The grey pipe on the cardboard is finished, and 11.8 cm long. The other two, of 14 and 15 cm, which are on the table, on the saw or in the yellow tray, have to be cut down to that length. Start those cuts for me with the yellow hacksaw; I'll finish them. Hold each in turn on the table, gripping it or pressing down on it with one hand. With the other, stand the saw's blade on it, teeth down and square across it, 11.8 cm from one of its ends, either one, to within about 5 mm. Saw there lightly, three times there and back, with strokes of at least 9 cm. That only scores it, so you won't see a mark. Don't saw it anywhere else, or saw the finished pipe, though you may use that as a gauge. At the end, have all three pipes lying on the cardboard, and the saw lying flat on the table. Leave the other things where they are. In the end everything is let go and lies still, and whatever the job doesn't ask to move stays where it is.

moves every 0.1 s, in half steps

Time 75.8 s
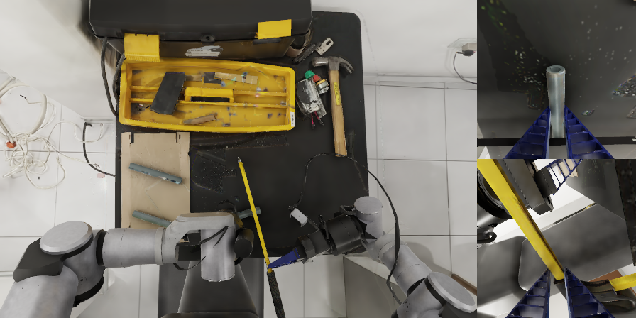C583 R534687194405505470517591462021e599629188 L516717222515599505475499597020e438640213

R491498545 L496504496
R491498545500502500490 L496504496
R496498517 L496504496
R506498479500502498490 L496504496
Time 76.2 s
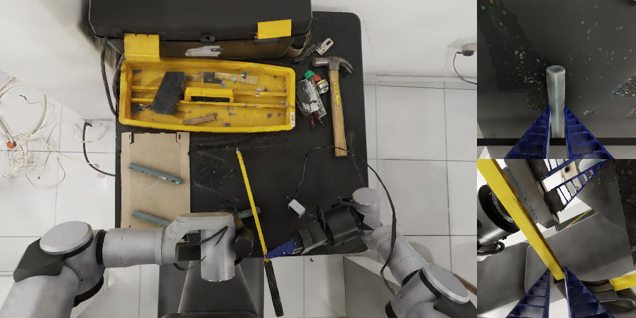C583 R533687198405505470517591461021e598630190 L516717222515599505475499597020e438640213

R515498448 L496504496
R517496436498500500490 L496504496
R519496430 L496504496
R512498457 L496504496
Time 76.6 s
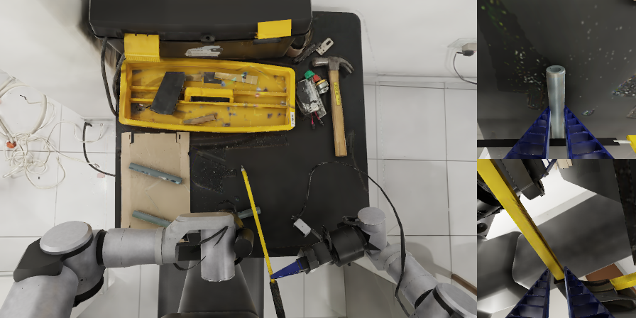C583 R536687186405505470517590460021e602627183 L516717222515599505475499597020e438640213

R512498459e514486484 L496504496
R515498448e518484478 L496504496
R517496436498500500490 L496504496
R510496457 L496504496
